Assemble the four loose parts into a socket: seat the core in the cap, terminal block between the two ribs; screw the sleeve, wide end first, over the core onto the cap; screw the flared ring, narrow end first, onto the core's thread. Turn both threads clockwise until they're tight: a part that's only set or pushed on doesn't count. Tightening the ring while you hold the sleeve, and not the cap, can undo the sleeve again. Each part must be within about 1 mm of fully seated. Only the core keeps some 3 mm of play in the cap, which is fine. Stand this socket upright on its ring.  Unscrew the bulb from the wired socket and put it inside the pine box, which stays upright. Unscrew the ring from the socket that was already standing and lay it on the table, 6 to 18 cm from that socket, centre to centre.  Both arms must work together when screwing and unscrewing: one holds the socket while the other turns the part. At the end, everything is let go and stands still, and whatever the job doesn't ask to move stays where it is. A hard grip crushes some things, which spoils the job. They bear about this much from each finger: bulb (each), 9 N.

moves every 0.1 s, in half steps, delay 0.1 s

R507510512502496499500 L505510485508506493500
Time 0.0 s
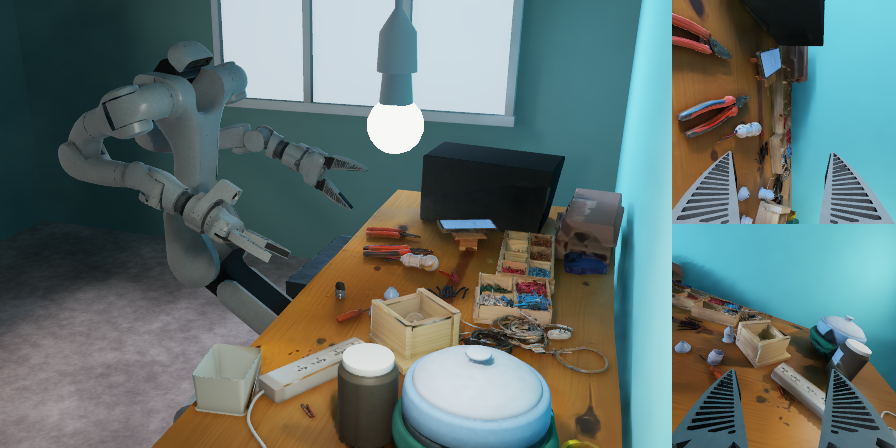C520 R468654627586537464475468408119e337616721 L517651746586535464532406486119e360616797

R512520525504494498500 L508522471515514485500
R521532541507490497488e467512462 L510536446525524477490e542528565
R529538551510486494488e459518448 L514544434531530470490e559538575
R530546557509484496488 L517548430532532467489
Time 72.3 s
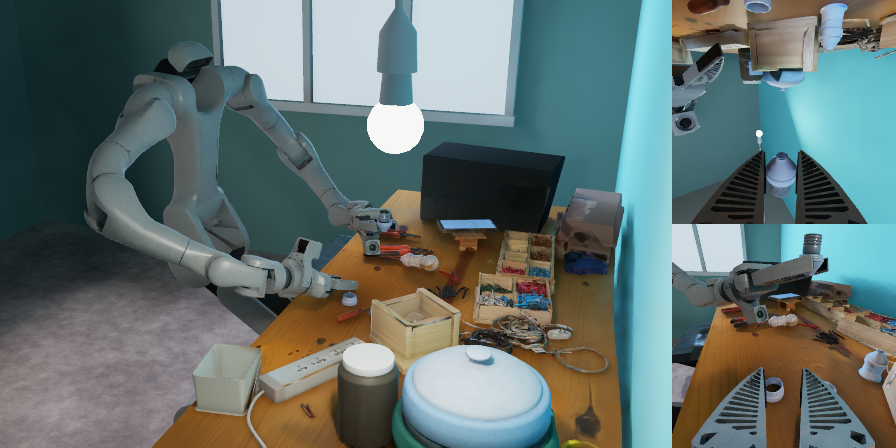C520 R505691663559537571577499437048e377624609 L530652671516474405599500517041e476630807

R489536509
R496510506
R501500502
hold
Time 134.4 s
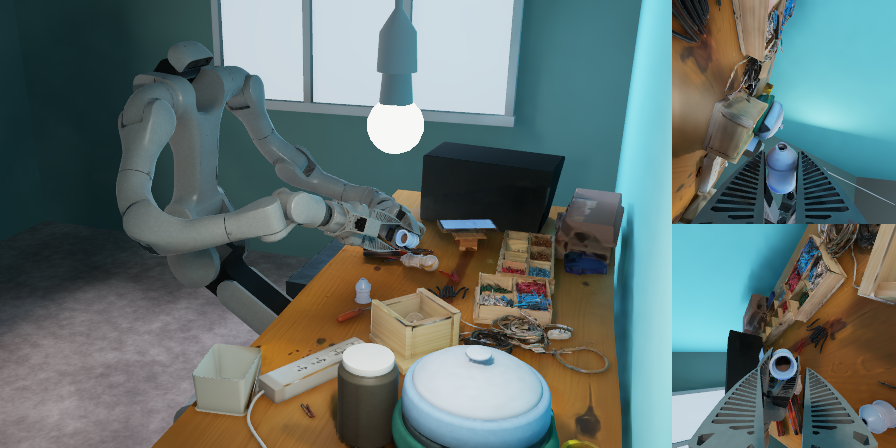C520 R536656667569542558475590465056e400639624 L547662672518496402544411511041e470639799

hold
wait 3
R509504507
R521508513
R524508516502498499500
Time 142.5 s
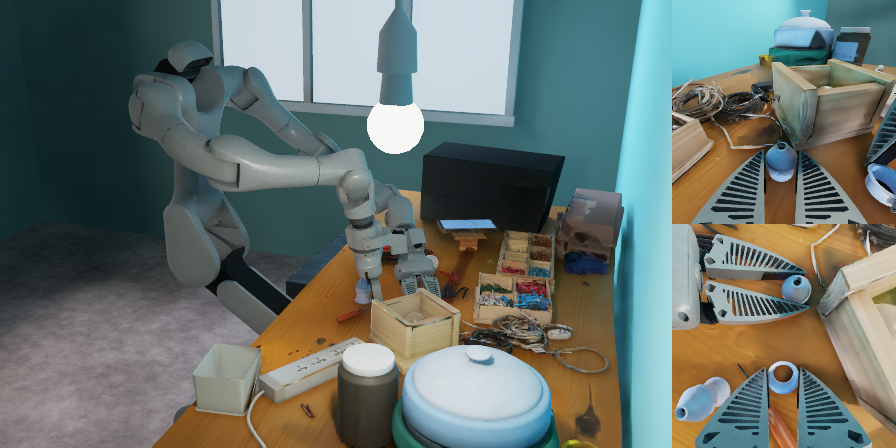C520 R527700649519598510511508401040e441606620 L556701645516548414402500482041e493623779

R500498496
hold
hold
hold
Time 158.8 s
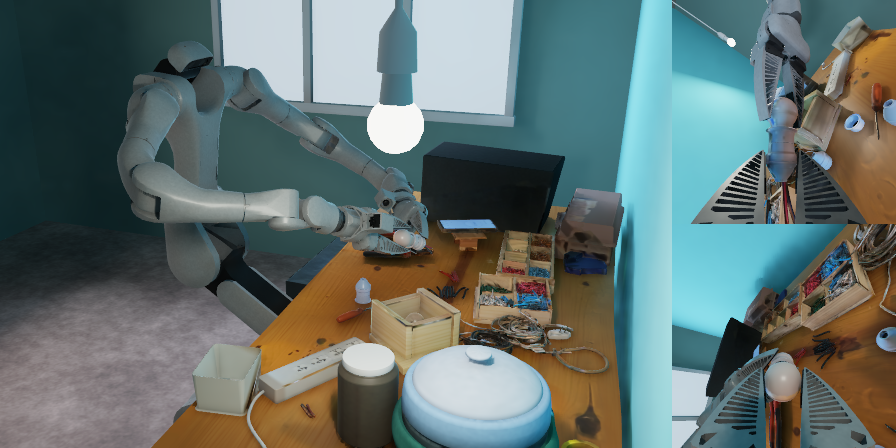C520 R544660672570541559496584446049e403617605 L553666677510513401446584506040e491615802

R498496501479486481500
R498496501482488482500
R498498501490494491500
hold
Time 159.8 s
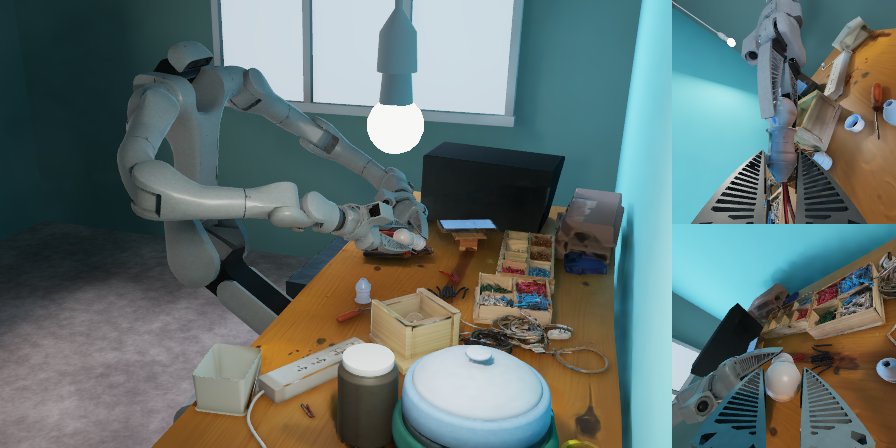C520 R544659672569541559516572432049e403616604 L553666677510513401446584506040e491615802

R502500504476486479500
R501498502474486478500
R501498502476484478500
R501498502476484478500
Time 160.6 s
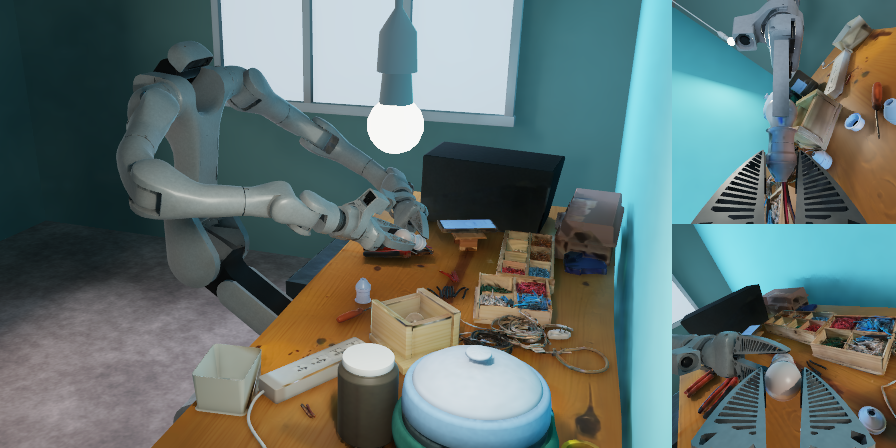C520 R544660672569541559549534420049e403615604 L553666677510513401446584506040e491615802

R500498500474484478500
R501496502476484478500e495510504
R501496502476484478500e493512505
R496506506479488481500
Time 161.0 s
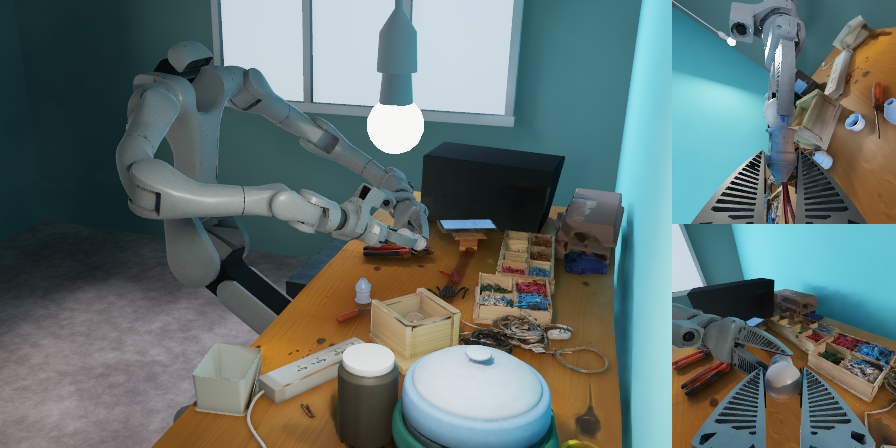C520 R544659671569541560564505423049e402615604 L553666677510513401446584506040e491615802

R496504506482488483500
R495504504490492491500
R497506503
R496506502
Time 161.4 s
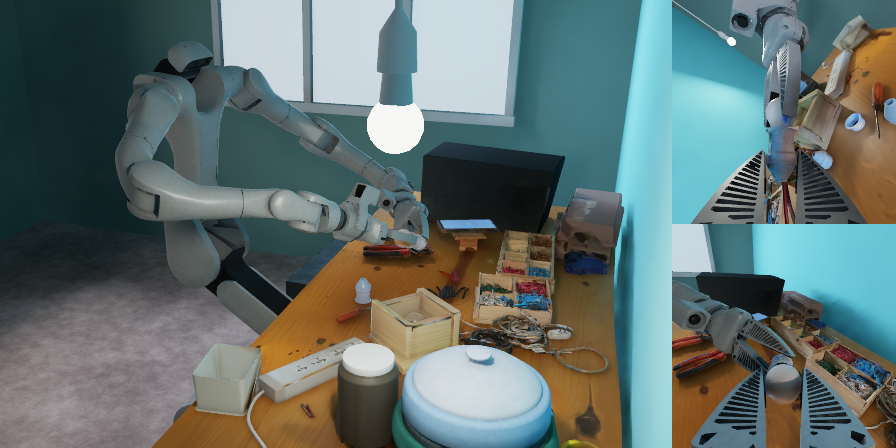C520 R544659672569541560567494426049e401616604 L553666677510513401446584506040e491615802

R496504502
R496504502
R498504501
R499504503
R499504503
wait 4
R501502502
R502504504
R503504503
R503504503
R503504503 L497498499
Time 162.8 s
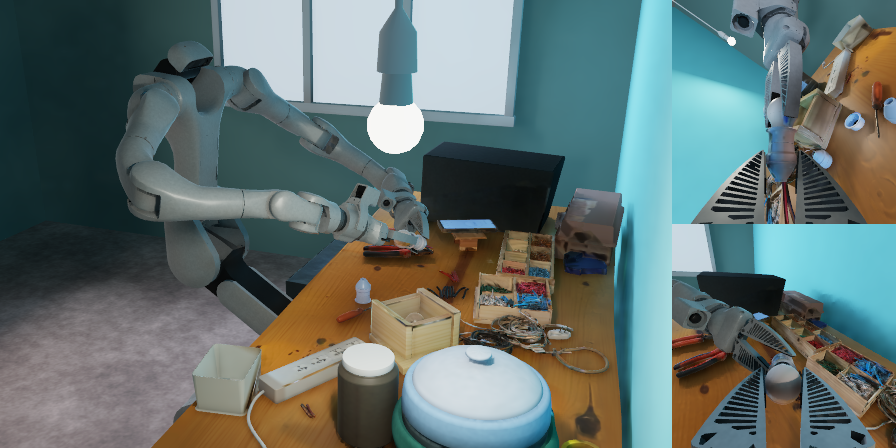C520 R544660672569541560568494427049e402616604 L553666678510513401446584506040e491615802

R503502503 L497498497
R503502503 L496496495
L496496495
L494496496
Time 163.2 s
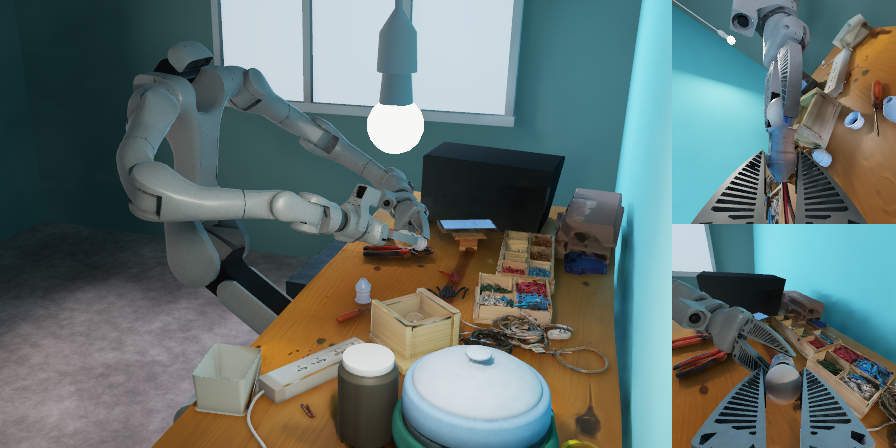C520 R545660673569541560568494427049e402616604 L554666678511514402446584506040e491615803

L494496496
L496494495
L496494495
L496494495
L496494495
L496494495
R499500498 L496494495
R497498497 L496494495
R493496494 L496494495
R493496492 L496494495
R495494493 L499496498
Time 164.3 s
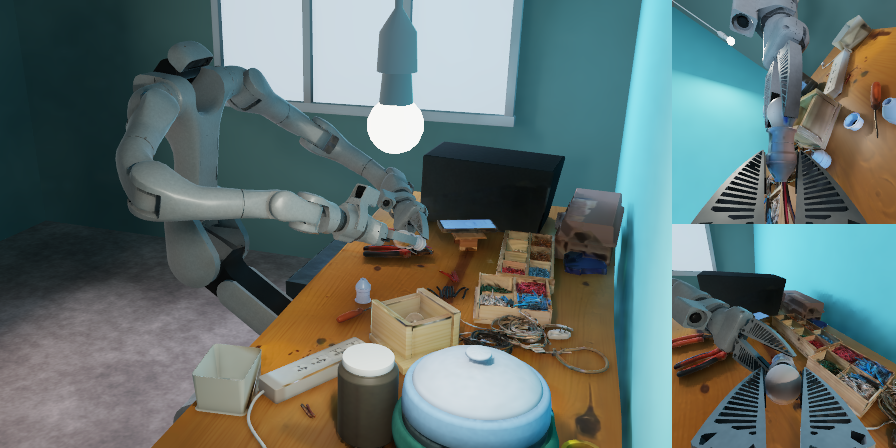C520 R544660672569541560568493427049e402616604 L553666678510514401446584506040e491615803

R495494493
R495494493
R496496495
R498496496
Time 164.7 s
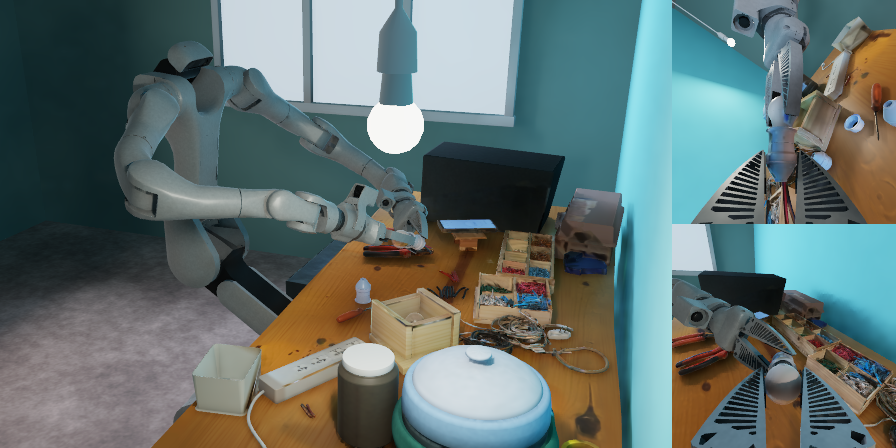C520 R542659671569541560568493427049e400615604 L552666677510513401446584506040e491615803

R499496498
R500496500
R502496499
R502494499
R500496500
hold
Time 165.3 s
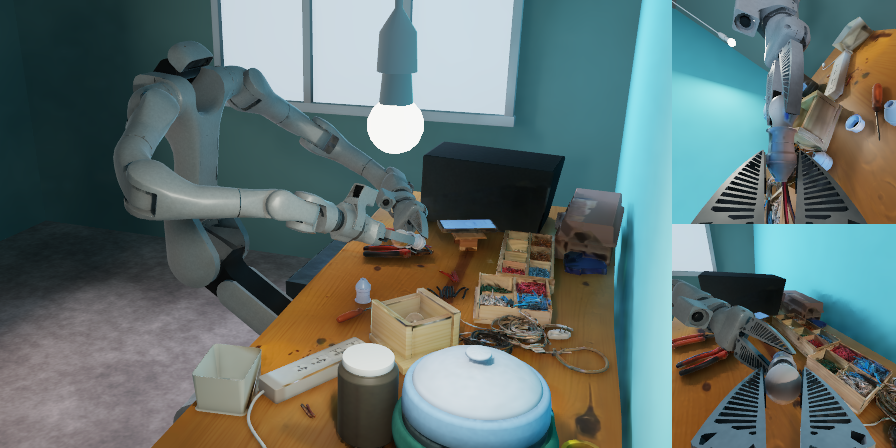C520 R542659671569541560568494427049e400615603 L553665677510513401446584506040e491615803

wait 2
R498498496
R498496494
R490492487
R482490483
R478488479
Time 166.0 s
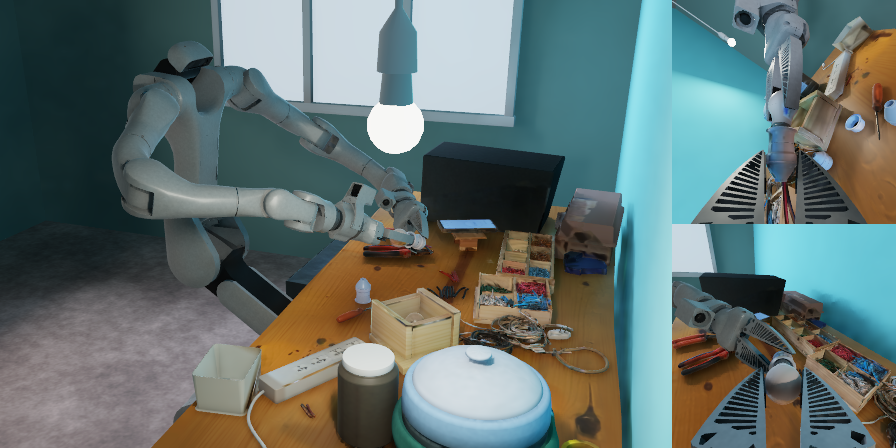C520 R541658670569541560568494427049e398614603 L553665677510513401446584506040e490615803

R478486477
R479488474500502500500 L501508513503488512490
R479490474499504503500 L502512527505476522490
R487496464499514507500 L492534549509466533490
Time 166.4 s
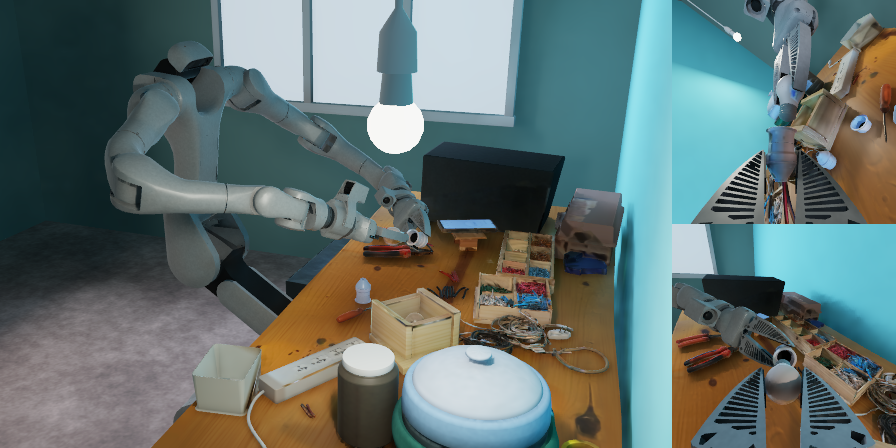C520 R536655665569541559567495426049e393610601 L554664679517514403439580501040e486613810

R496502454497524510500 L492540564509456542490
R501510450497532514500 L488550570513454547490
R504514446496536517500e493496499 L485552569515454546490
R506512446494536518500e504504500 L486546566512454545490
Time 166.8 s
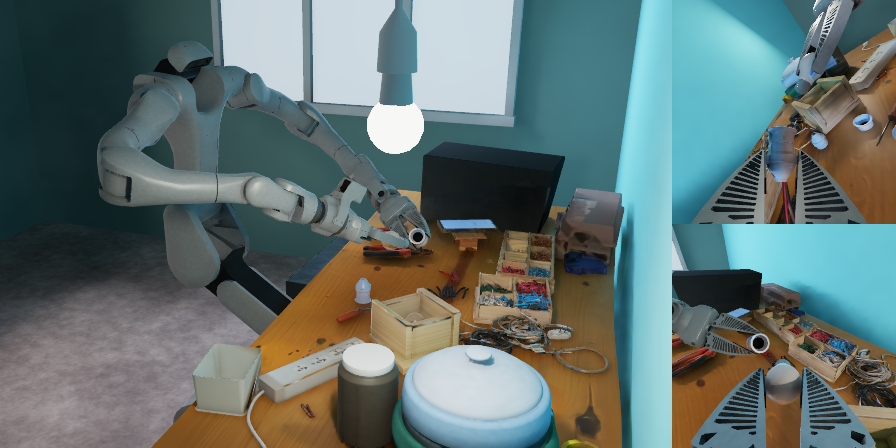C520 R537655656576547545552498414049e390607599 L556669690540526412422560482040e478605824

R498528453498534520500 L483544565512454545490e472454533
R501522456498534520500 L485540564512454545490e479466522
R507510454496534517500 L475554564513456549490
R511502454495534515500 L482544561513456547490
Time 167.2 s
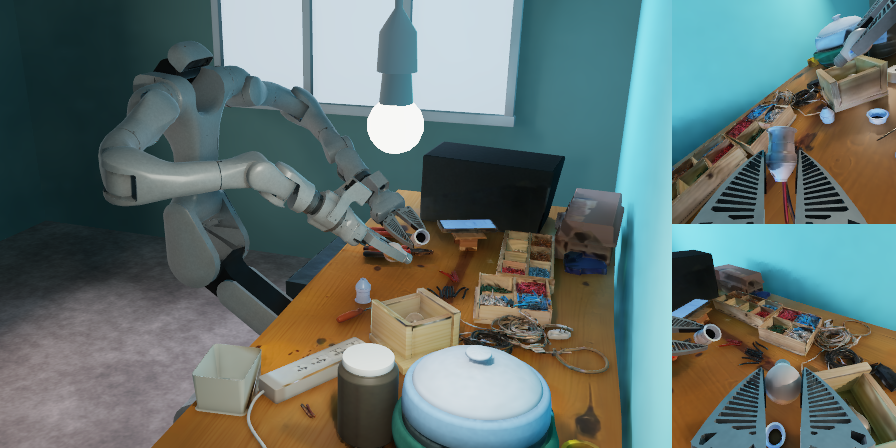C520 R537660644577560520524503403049e394608600 L555677705557550435418531453040e473597830

R511504452496534517500 L490528560511454543490
R514502451498534516500 L494522554509456542490e502548488
R516500450497536514500e560524521 L495520552508456540490e508570477
R514500451495536515500e566522523 L486538551507456545490
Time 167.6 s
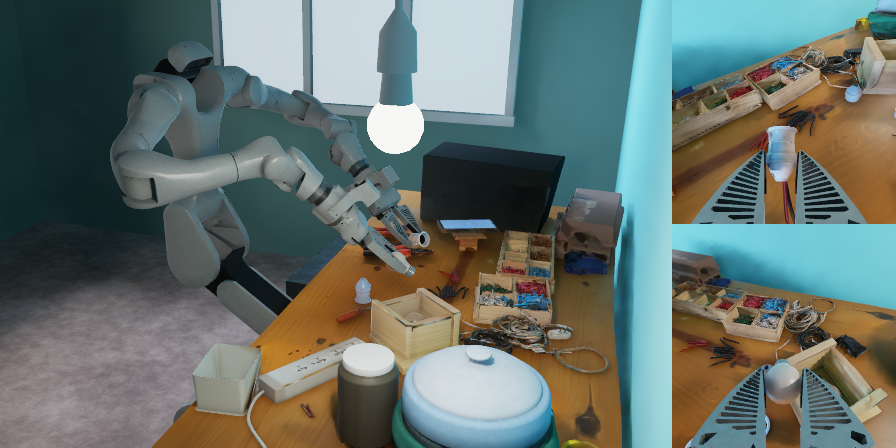C520 R539661632572570499496502400049e404610602 L554683720556573460433511427040e475600828

R511510459498534516500 L496526543506458541490
R514506455498534516500 L507524534505466528490
R515502453497536514500 L509532527504474520490
R527470446494532507500 L503546512501486513490e521484489
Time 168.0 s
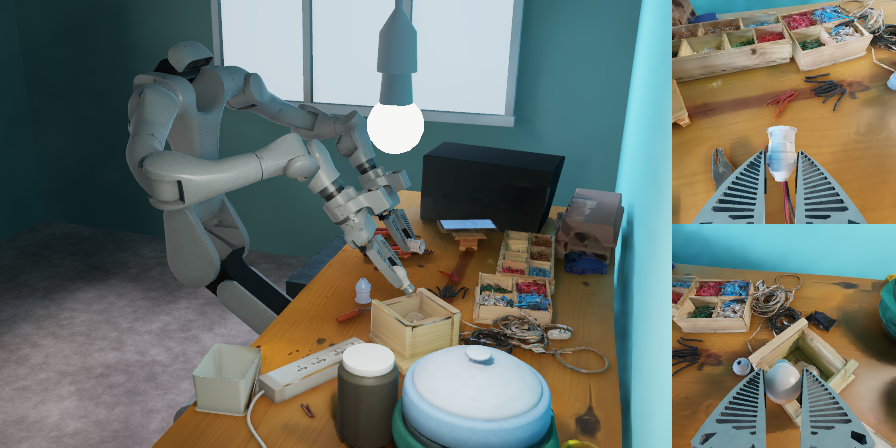C520 R537669627559579485476499403049e414608604 L552690727545586475450501414040e479607822

R534450434493530503500e553354481 L515546505499492503490e508492494
R537442442493524499500e540392492 L514532503
R541438462494514492500 L506520500
R522468485498504494500 L500514496
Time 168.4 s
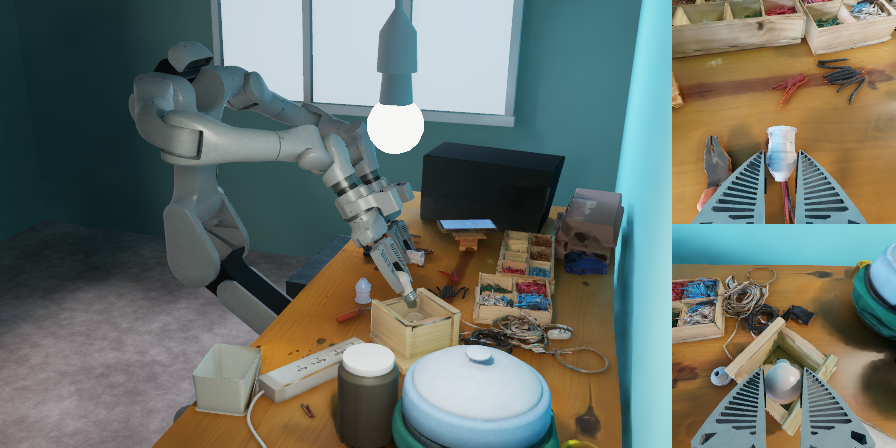C520 R541666618552581473460496408049e422588601 L553699729543587478454500411040e482606820

R506492493e506470500 L497510497
R503496497e506472500 L497506497e503486503
R514478497 L499504498e503486503
R507488497 L506496498
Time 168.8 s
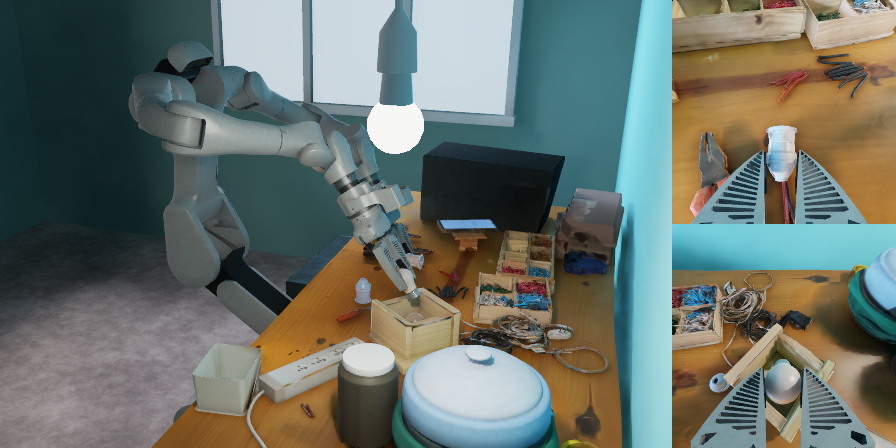C520 R541666618552581473460496409049e423584601 L553701729543588478454500411040e482606820

R504494498 L501496497
L501498497
hold
hold
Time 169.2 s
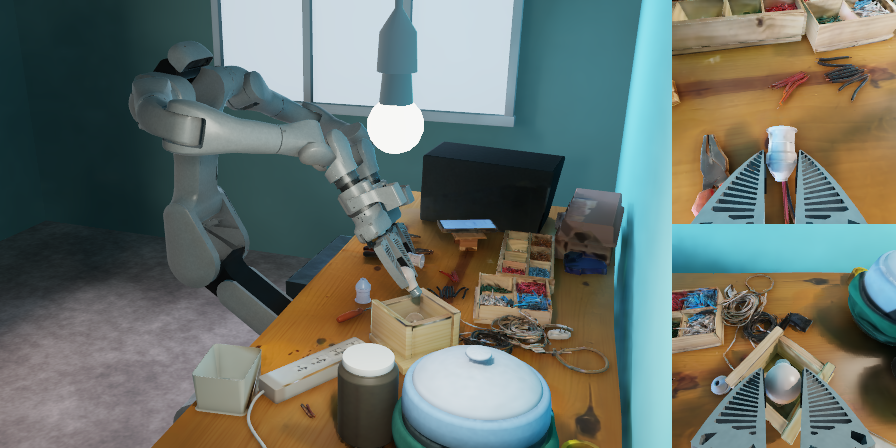C520 R541665618552581473460496409049e423584601 L553700729543587478454500411040e482606820

hold
hold
hold
R507512497 L500500500500502500514
R513524495 L500500500500502500511
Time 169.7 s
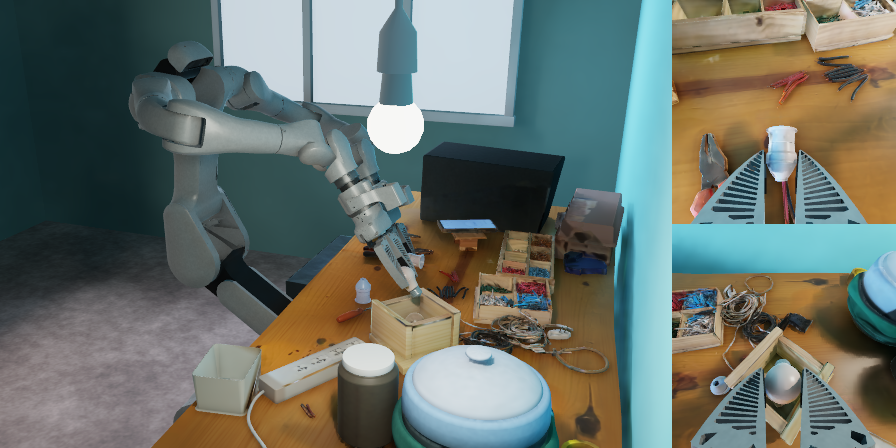C520 R542665617553580473460496408049e424584602 L553700728543587477454499411043e482606820

R516542491499502503500 L501500502501500497508
R520556490e528502515
R520558492e525500514 L493478505e504470509
R528536489499502498500 L489454509e502454516
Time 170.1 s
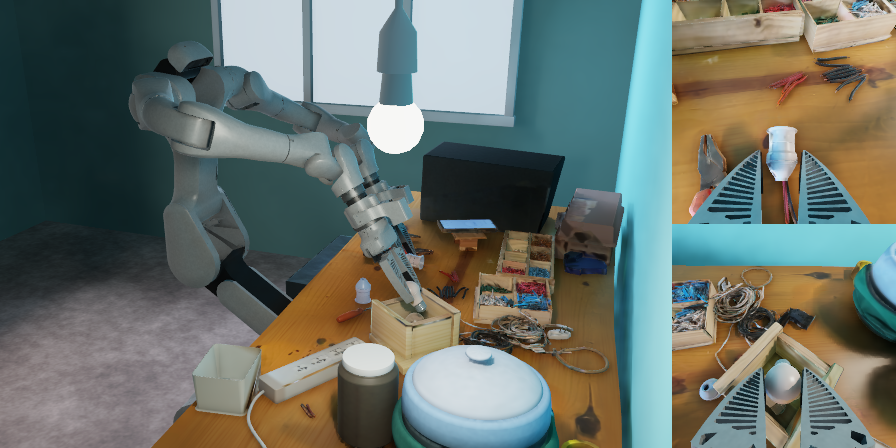C520 R545674616551581472459495409049e427586603 L552700728543587477454500411050e482605821

R524534490 L497432510
R512546493 L493436509
R507540495 L490440508
R504532494 L490440508
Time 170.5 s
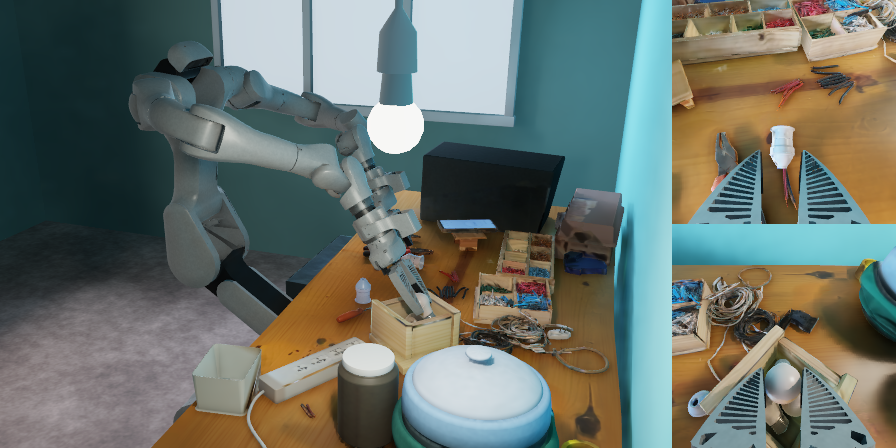C520 R550681613552580472459495409049e430587606 L549687730543587477454500411050e482595824

R502522495e510492504 L492450506
R501516497e508486503 L496458506
R509494501 L503470503
R504496500 L507484501
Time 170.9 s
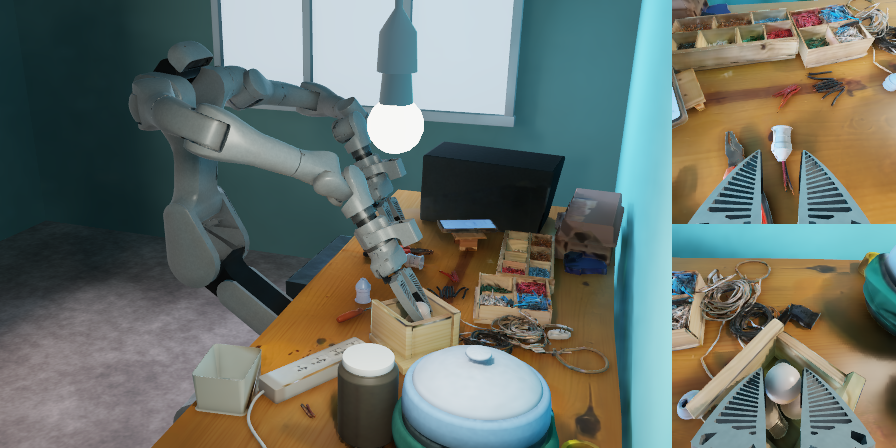C520 R551684613552581472459494409049e432587606 L547680731544587478454500411050e481589826

L502496499
hold
hold
hold
hold
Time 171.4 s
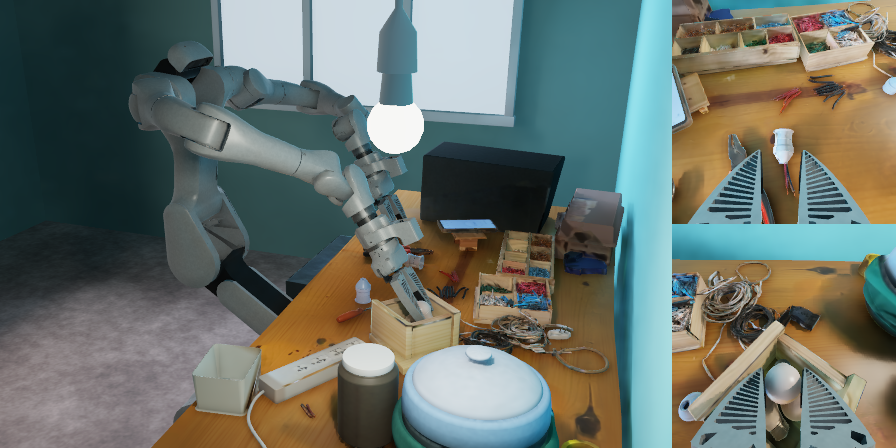C520 R550684613552581472459495409049e432587607 L548679731544587477454500411050e481588826

hold
hold
R500502500500500500506
R500500500500500500506
hold
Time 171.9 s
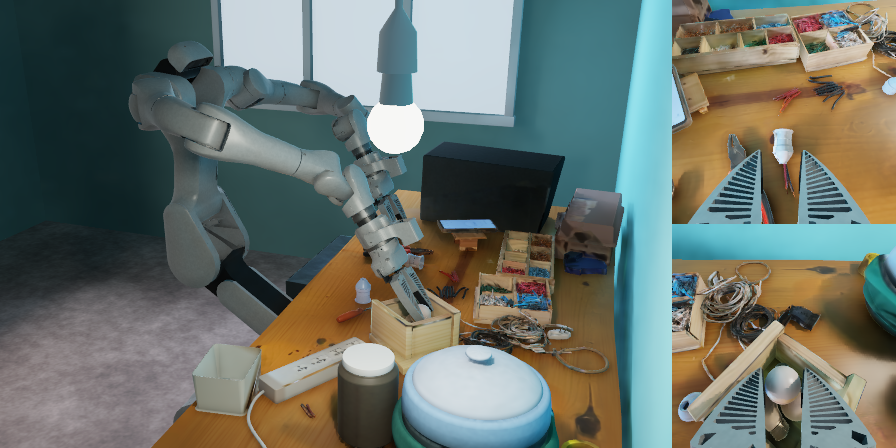C520 R550684613552581472459495409054e432587607 L548679731544587477454500411050e481588826

hold
hold
hold
hold
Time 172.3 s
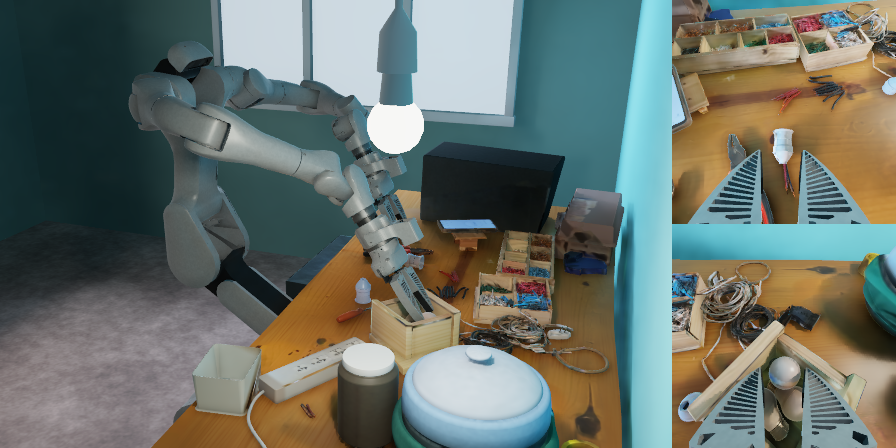C520 R550684613552581472459495409054e432586606 L548679731544587477454500411050e481588826

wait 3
R496488502
R493476503
R487452505
R484434509
R485414511
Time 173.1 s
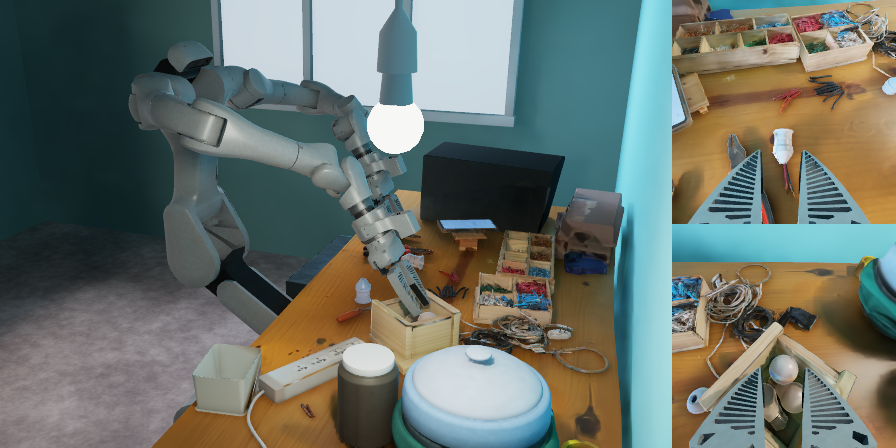C520 R548678614551581472458495409054e430583605 L548679731544587477454500411050e481588826

R482404509
R486416508e485442491
R490434506e489444494
R502454504
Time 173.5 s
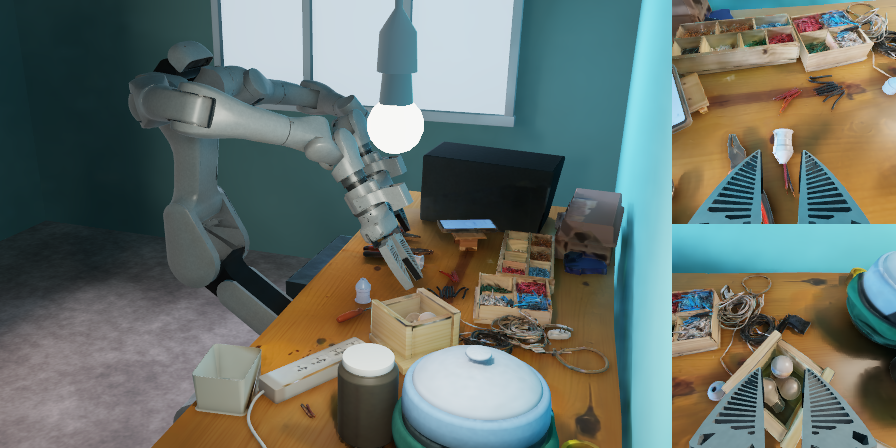C520 R544663616551581472458495409054e427575603 L548679731544587477454500411050e481588826

R504478500
hold
hold
hold
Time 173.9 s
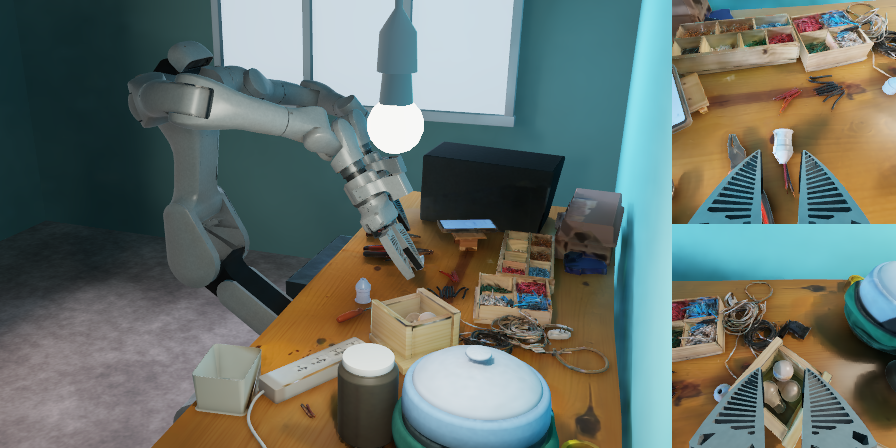C520 R544659617552581472459495409054e427572603 L548679731544587477454500411050e481588826

hold
hold
hold
hold
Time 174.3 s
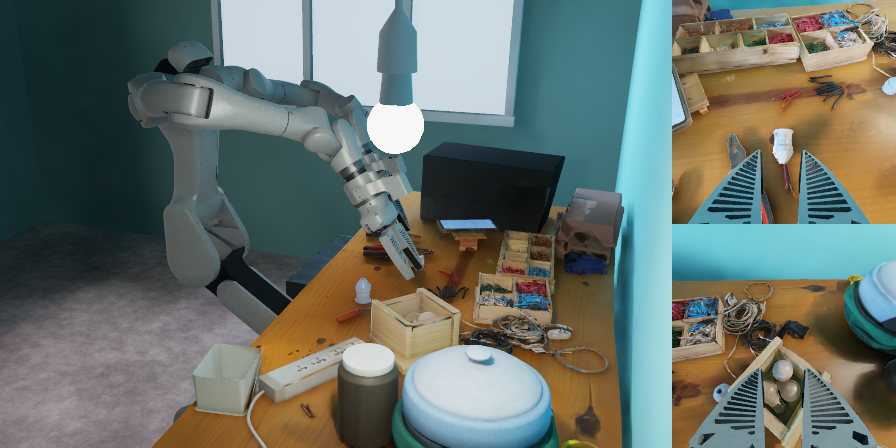C520 R544659617552581472459495409054e426572602 L548679731544587477454500411050e481588826

hold
hold
hold
hold
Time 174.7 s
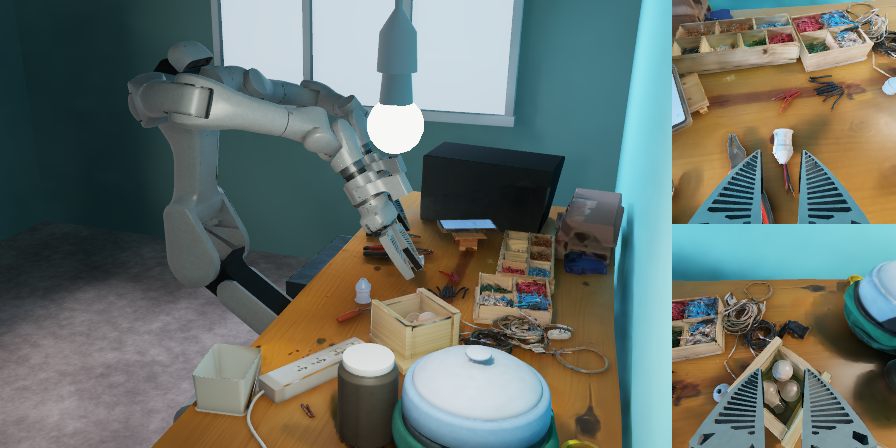C520 R544659617552581472459495409054e426572602 L548679731544587477454500411050e481588826

hold
hold
hold
hold
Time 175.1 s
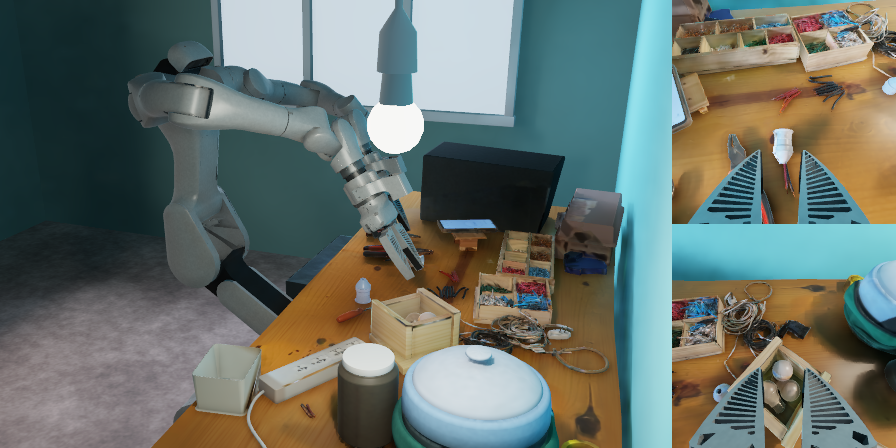C520 R544659617552581472459495409054e426572602 L548679731544587477454500411050e481588826

done
